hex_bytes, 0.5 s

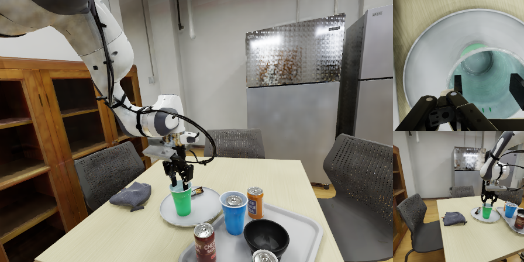R -100 374 667, 0 100 -2, -79 1 61, 55. Camera 501, -2 24 97, 100 10 0

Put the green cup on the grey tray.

8007FE8AC800800800608
